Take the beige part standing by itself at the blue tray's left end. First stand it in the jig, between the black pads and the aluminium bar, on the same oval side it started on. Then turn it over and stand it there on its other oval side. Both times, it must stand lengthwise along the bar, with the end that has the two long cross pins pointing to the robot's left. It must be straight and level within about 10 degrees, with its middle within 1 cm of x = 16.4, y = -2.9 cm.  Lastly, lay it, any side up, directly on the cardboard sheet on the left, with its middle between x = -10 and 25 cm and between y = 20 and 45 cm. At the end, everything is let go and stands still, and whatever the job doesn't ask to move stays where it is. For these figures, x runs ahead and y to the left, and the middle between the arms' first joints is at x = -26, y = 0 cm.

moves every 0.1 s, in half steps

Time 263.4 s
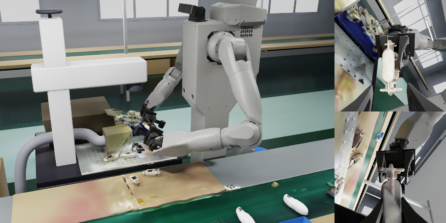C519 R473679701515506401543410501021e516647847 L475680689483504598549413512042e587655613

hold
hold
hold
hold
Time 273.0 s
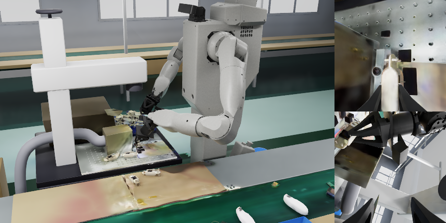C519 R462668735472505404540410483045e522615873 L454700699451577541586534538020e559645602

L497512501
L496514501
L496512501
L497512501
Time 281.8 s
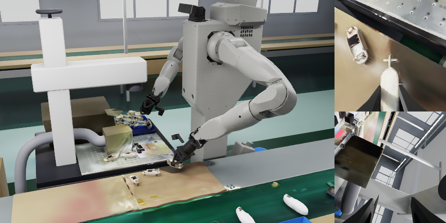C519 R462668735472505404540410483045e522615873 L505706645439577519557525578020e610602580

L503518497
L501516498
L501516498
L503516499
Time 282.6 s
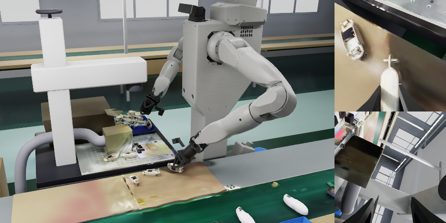C519 R462668735472505404540410483045e522615873 L505710643439577519557526578020e610605582

L505504504
L509508505
hold
hold
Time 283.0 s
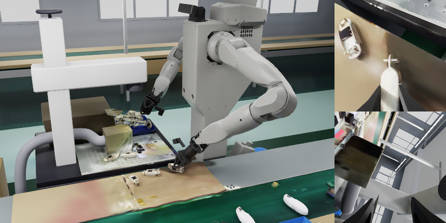C519 R462668735472505404540410483045e522615873 L506711644439577519557525578020e611605582

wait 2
L500506500
L500512500
L500512500
L499512502
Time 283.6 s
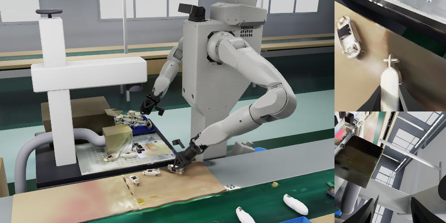C519 R462668735472505404540410483045e522615873 L505712644439577519557525578020e611607583

L499514502
L499514502
L501514503
L500500500
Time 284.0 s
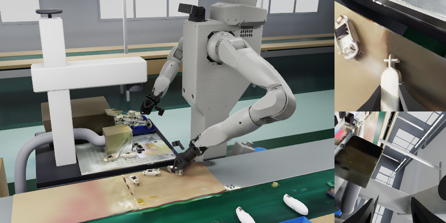C519 R462668735472505404540410483045e522615873 L505714644439577519557526578020e611609583

L500500500
hold
hold
L502502501500500500521
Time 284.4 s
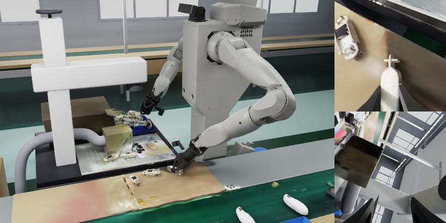C519 R462668735472505404540410483045e522615873 L505714644439577519557526578024e611609583

L504502501500500500521
L502500501500500500514
hold
hold
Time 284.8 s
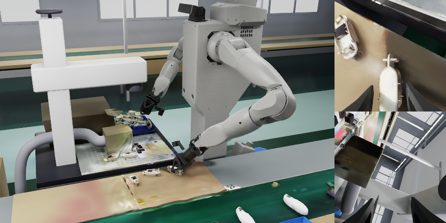C519 R462668735472505404540410483045e522615873 L505714644439577519557526578040e611608583

hold
hold
L508474496500500500516
L517448493500500500516
L526420492500500500509
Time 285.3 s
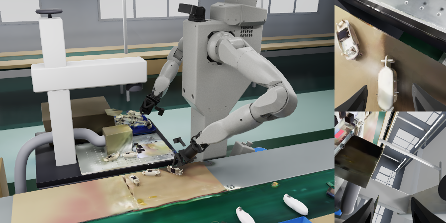C519 R462668735472505404540410483045e522615873 L507708645439577520557524579055e611603581

L525406483
L521408488
L515416493
L508452494
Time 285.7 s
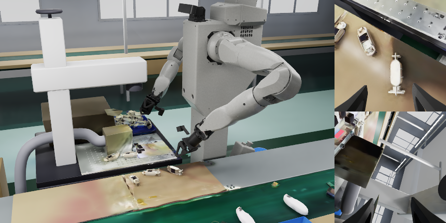C519 R462668735472505404540410483045e522615873 L511692642440577519557525579055e611585577

L503482497
hold
hold
hold
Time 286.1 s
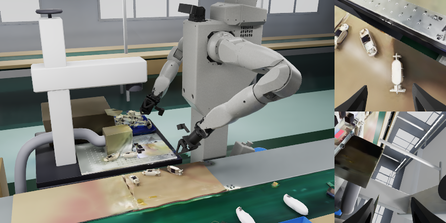C519 R462668735472505404540410483045e522615873 L511690642439577519557525578055e611583576

hold
hold
hold
hold
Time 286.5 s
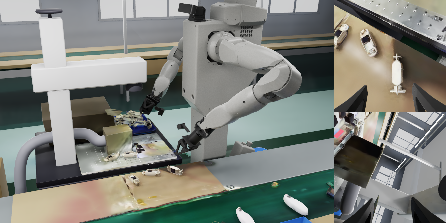C519 R462668735472505404540410483046e522615873 L511690642439577519557525579055e611583576

hold
hold
hold
hold
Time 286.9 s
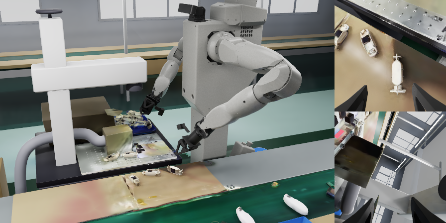C519 R462668735472505404540410483046e522615873 L511690642439577519557525579055e611583576

done
